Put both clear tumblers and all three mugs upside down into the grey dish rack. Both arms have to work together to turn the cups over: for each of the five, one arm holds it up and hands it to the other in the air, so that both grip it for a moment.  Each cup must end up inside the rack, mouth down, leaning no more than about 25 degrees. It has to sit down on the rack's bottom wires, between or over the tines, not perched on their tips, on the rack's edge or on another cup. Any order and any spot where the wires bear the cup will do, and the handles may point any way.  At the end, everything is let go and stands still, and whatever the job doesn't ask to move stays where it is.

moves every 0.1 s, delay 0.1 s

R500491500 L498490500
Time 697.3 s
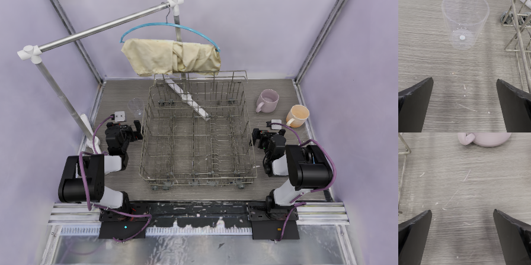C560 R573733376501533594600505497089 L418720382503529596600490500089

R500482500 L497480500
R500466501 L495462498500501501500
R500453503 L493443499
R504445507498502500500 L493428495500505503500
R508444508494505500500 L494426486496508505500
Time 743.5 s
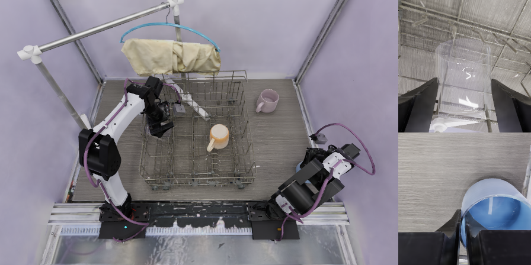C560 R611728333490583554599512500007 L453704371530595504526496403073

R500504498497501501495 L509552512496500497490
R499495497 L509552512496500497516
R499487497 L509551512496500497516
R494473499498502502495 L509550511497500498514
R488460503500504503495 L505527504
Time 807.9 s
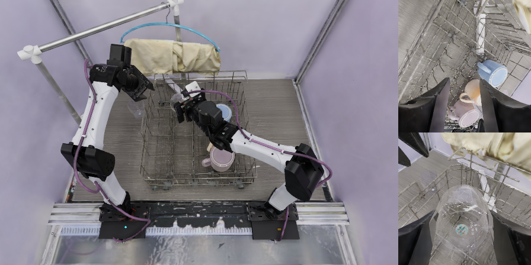C560 R482672379445512583583495556071 L445667391514579559570450551043

R480524497492490488490 L462536518495496514500
R481526497491489488490 L464543518494496514500
R482527497491489488490 L464547517493497514500
R480526498490487487490 L461552517493497514500
R483524498492489489490 L465544515494496512500
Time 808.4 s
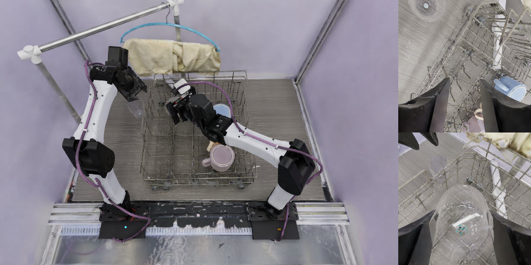C560 R476675378438526574576492565071 L435676396502582558575461553043

R485525497491489489490 L465546515494496512500
R486527498490489488490 L466546514495497513500
R484527499490489488490 L463551515494497514500
R487525500492491490490 L467546512494496512500
R487530497490490488490 L466547513493496512500
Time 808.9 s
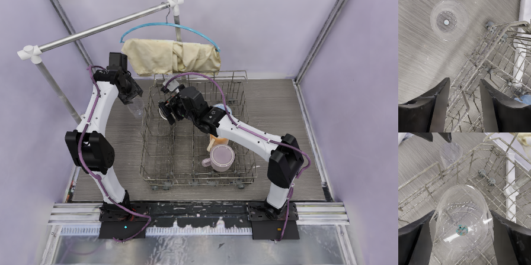C560 R470679378434539564567492574071 L426688400492583554579472555043

R485533496488489486490 L466547512493496513500
R484530498489489487490 L466547511493497513500
R483535495487488486490 L465550508493496512500
R486539492486488485490 L468547506493496511500
R487537492487489485490 L471541505494496510500
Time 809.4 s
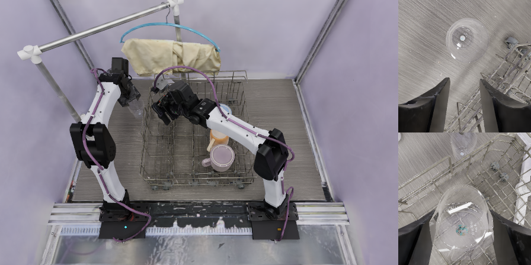C560 R464684378433552553558493581071 L419699405482584551581483557043

R489536491488490486490 L477531504495497508500
R492535489488490487490 L482525500496497507500
R493531490489491488490 L485521497496497505500
R494528490490492490490 L486520496496497504500
R497525491492494492490 L487518495495497504500
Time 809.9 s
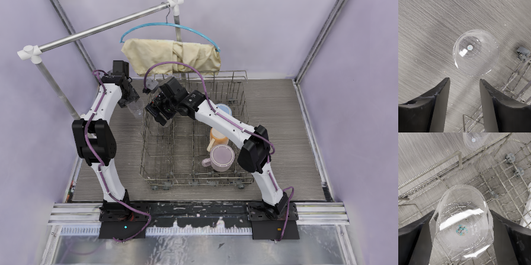C560 R460689378436564542551495586071 L415704407478584550581488557043

R498524490493494492490 L487518495495496503500
R496523490493494493490 L488517495495497503500
R493522492493493493490 L492514496496497502500
R492524491493493493490 L496508497
R495524490493494493490
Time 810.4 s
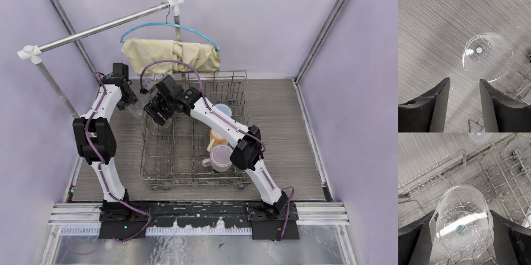C560 R458691378438569536548497588071 L412709406474585546580493559043

R498523489494495494490 L501498500
R500520488495495495490 L502498500
R498516490496496497490 L502498500
R497515491497496497490 L502498500
R498515491496496497490 L501498500
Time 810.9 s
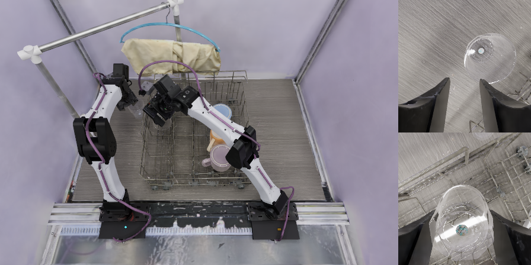C560 R458693378439572533547498588071 L412709406473585545580494560043

R498514492497496497490 L501498500
R499514494497497497490 L500498500
R499512497498499498490
R501509499 L501498500
R501506500 L501498500
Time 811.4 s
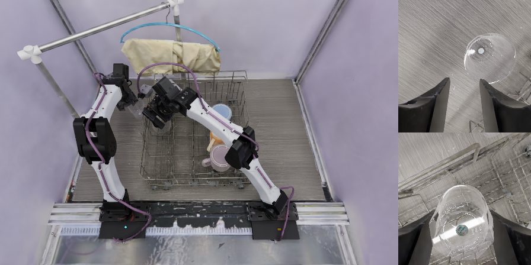C560 R457696375440574529543499590071 L412709406473585545580494560043

hold
R499497502
R499497502
R499497502
R499497502
R499497502
R499497502
R499497502
R500498501
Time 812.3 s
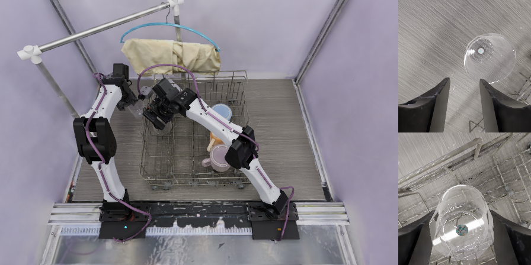C560 R458697375441575529543500590071 L412709406473585545580493560043

R500498501
R496496498501497501490 L499506504
R492495495502494502490 L497514508501501499500
R489496493502492503490 L495525512
R487497492502491504490 L494535517
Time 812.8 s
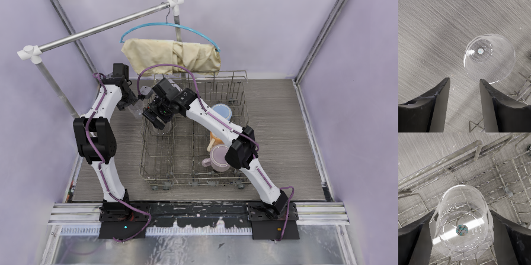C560 R457697375440574528542499591071 L412709406473584546580493560043

R489502493502492503490 L493543516
R493508494501494501490 L493546515
R496513495500495500490 L495540512499503499500
R497511497501496501490 L497532511500503500500
R497514498501496501490 L498523509
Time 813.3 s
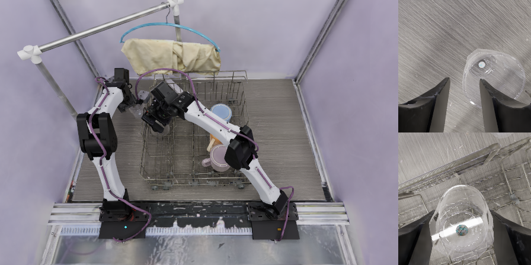C560 R454702374438574525536500593071 L409719410473585546579492561043

R497515498502495501490 L500518506
R497512498502496502490 L500516503
R496510499503496503490 L500516501498502499500
R497507499503497504490 L500516500497502499460
R496503500503498505490 L500516500497502499460
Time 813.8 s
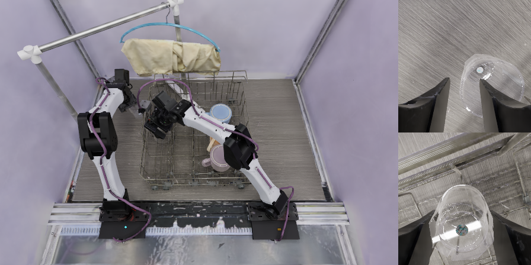C560 R455716373440577521534500594071 L409721412473583548579491560036

R496498501503498505490 L500515500498502500472
R496492501504498505490 L500512499498502500495
R496490500503498505490 L501512498498501500495
R499494499502498503490 L501512496497501499495
R500494498502499502490 L500512496497500499495
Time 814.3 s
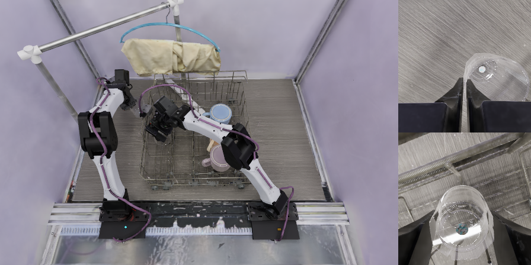C560 R454722374439576522533499594071 L408722413474583549581491559006

R501494497 L500512496497500499495
R502494496 L500503496497499499495
R503494496 L499494495497499500495
R503494496500499500516 L497480492501502498495
R503494496500499500516 L495466488505504497495
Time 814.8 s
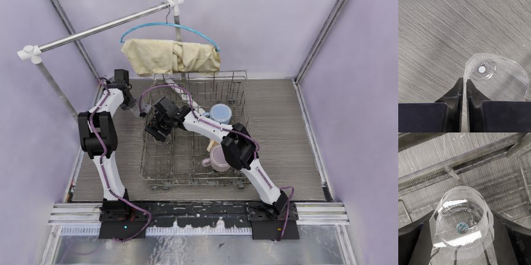C560 R453722374437574523533499594072 L408722413474583549581490558006

R503494496499499500514 L493452484510506495495
R502492497 L493439480515508494495
R501492498 L495431487519508494495
R501495498 L500420495525507491495
L504415501528505489495
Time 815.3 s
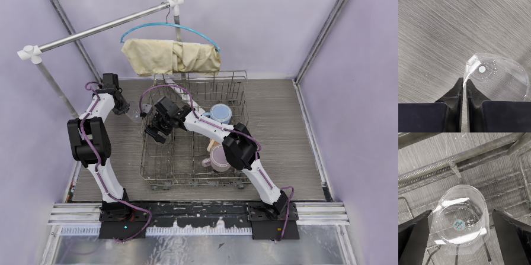C560 R454721374437574523532499595086 L404717404483584552582483554006

L507424502526504489495
R500491500 L510424499525502485495
R500480501 L513424497525500482495
R501461501 L516421493525498477495
R501447502 L518417491527497475495
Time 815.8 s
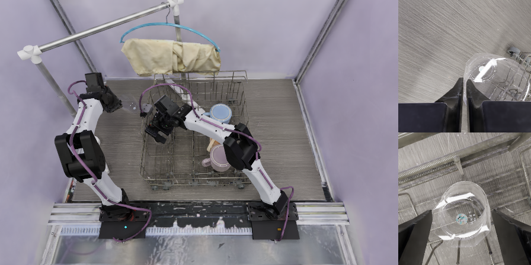C560 R455718373438575521532500595086 L404701401496574567578461548006

R502461501 L516428496523498481495
R511459497 L522429496523499481495
R520459494497500499500 L527429495523501480495
R527455494496500503500 L532432492522502479495
R529452496496500508500 L533430490523502480495
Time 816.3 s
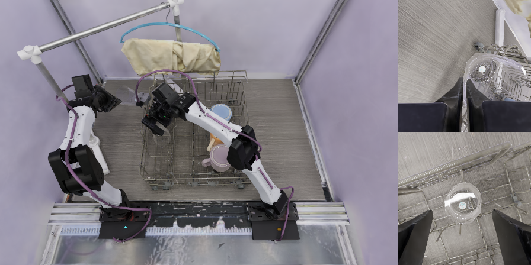C560 R455700372435573522531500595086 L409688397509563577564437544006

R533453498495501511500 L533430492523503481495
R525467502496502510500 L527439495520503486495
R521475503494502511500 L531442495520504486495
R518480502493501513500 L536443494520505485495
R520478502491501516500 L543441490521506484495
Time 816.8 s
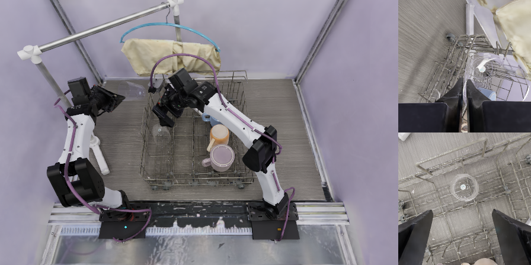C560 R466682370427566520531506595086 L416679394519550584550421536006

R524470505492502519500 L551436489522508483495
R514471507495502517500 L540439492521506488495
R513469507496501518500 L541440492521507487495
R511472506495500518500 L541442491521507487495
R517477506493499518500 L548444488521508484495
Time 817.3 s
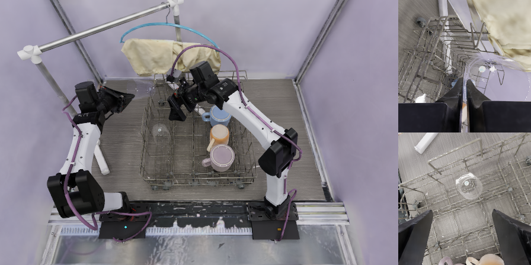C560 R476672370417553517531518593086 L429673391529538588538411526006

R523474509493500520500 L554442485522509483495
R524470510493500521500 L553439485523509482495
R523469509494499521500 L552438484523508482495
R521468508494498522500 L550438484523508481495
R520472507494498521500 L547439484522507481495
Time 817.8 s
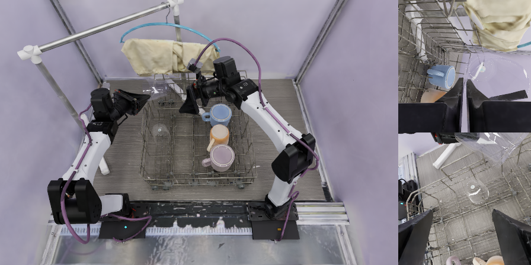C560 R486663371408536515527532591086 L447670387543523587523404514006

R522474508493498521500 L545440484522506480495
R523473509493498521500 L544441484522505479495
R523472509493498521500 L541442483522505478495
R525471509494498521500 L541443483521505477495
R526470509494498521500 L541444483520505476495
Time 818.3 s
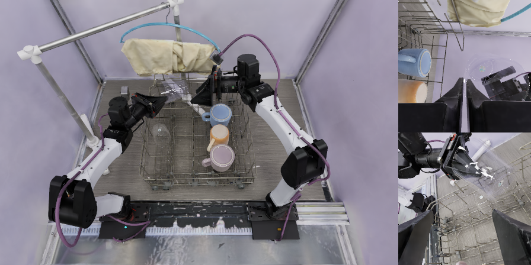C560 R495654373402514514519545587086 L465667382555506583506400503006

R525471509494498520500 L539448485519505477495
R524472508495499519500 L536452485517505477495
R522475507495499517500 L529452486517503478495
R519478506496499515500 L523451486516502479495
R517480506497500513500 L518451486516502481495
